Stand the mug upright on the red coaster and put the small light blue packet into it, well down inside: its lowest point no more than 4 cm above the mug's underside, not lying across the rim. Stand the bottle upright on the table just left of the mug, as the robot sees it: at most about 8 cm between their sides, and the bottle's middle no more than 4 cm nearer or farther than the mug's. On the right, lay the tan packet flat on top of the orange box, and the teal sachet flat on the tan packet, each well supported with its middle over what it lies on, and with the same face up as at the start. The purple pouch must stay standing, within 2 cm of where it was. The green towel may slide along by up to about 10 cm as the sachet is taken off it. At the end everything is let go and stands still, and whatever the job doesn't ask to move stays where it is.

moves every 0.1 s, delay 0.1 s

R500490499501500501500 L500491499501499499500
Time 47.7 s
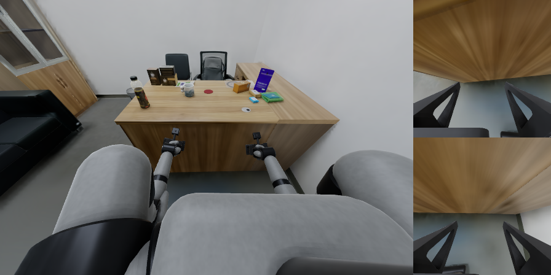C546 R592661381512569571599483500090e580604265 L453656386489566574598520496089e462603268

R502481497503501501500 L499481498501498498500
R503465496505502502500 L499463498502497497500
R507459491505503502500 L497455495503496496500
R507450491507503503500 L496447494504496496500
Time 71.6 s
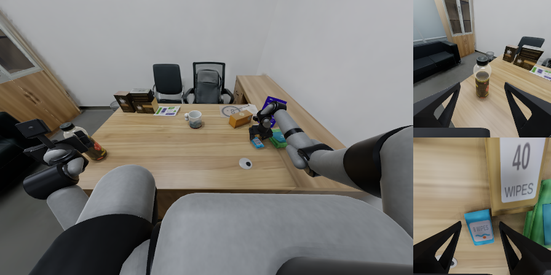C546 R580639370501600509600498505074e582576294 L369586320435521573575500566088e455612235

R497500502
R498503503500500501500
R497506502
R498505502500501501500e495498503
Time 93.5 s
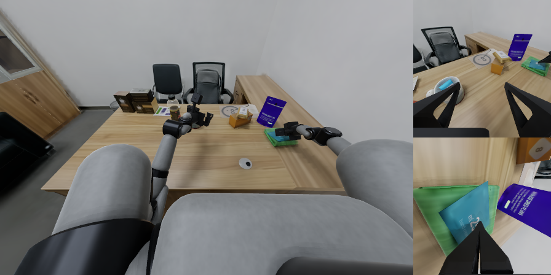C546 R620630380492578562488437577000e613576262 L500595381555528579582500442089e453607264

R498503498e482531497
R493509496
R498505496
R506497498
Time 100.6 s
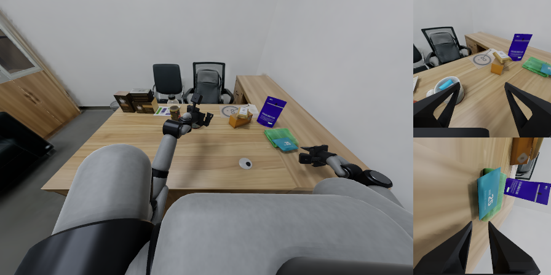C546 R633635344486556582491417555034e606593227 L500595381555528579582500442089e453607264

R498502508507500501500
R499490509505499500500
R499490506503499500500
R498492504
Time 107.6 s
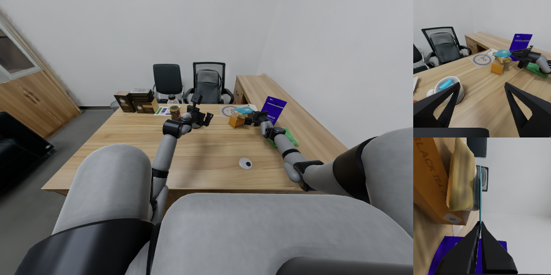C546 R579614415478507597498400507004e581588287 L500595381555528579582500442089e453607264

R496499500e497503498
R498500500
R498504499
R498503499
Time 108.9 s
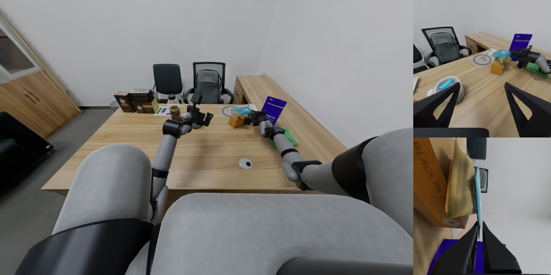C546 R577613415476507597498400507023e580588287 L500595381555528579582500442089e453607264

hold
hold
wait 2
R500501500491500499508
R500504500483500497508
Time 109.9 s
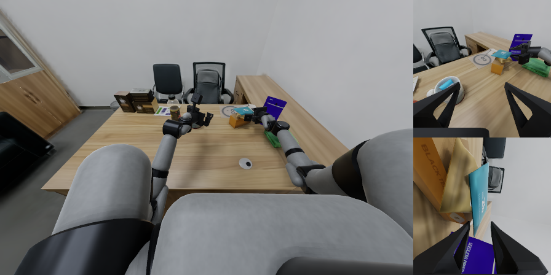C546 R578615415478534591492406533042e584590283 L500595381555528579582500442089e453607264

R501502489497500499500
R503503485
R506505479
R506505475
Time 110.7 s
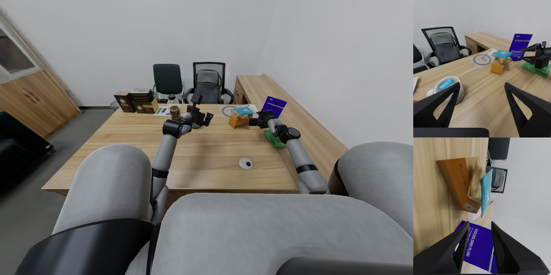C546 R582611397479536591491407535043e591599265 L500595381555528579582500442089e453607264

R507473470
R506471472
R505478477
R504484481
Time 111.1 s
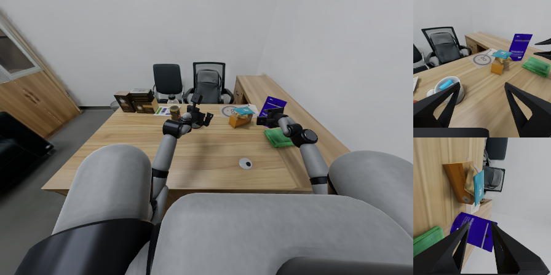C546 R585598386479536591491407535043e595601255 L500595381555528579582500442089e453607264

R501492489
R499498496
R499502499
hold
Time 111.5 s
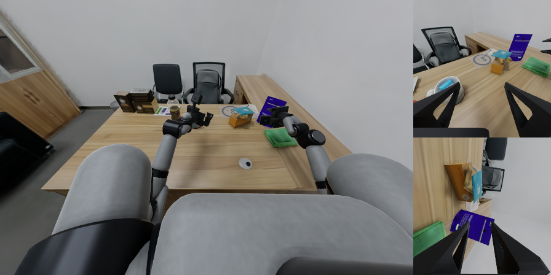C546 R585596383479537591491407535043e595601252 L500595381555528579582500442089e453607264

hold
hold
hold
hold
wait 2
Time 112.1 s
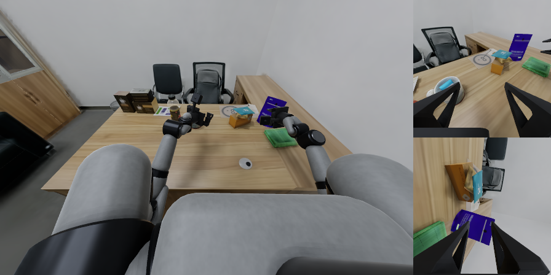C546 R585597383479537591491407536043e595601252 L500595381555528579582500442089e453607264

hold
hold
hold
hold
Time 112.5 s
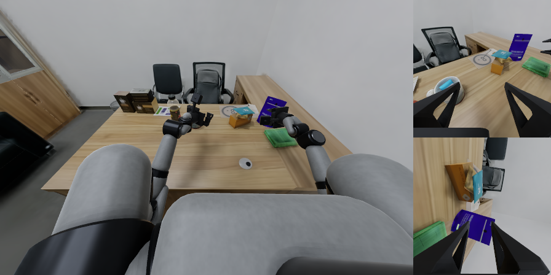C546 R585597383479537591491407536043e595601252 L500595381555528579582500442089e453607264

hold
hold
hold
hold
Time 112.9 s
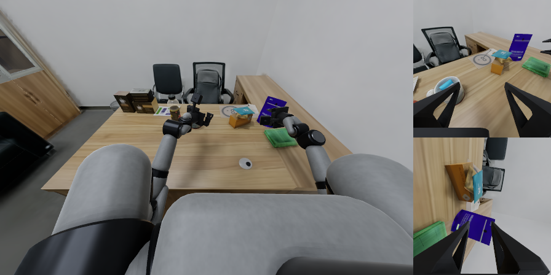C546 R585597383479537591491407536043e595601252 L500595381555528579582500442089e453607264

done
